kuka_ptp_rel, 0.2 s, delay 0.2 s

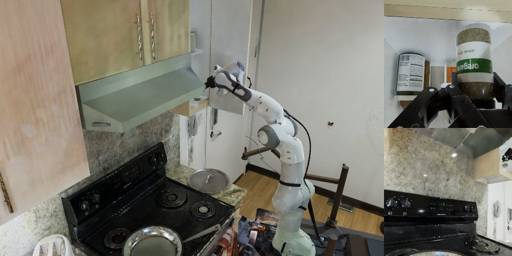R joints -35 12 -4 -68 31 129 -37, 652 -416 733, 82 -15 -56, 19 98 1, 45. Camera 81 1318 1340, 30 -85 -43, -94 -33 0

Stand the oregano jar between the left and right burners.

PTP_REL {A1 1.54, A2 -4.50, A3 0.59, A4 -10.45, A5 3.04, A6 5.13, A7 -4.54}
GRIP(5.5)
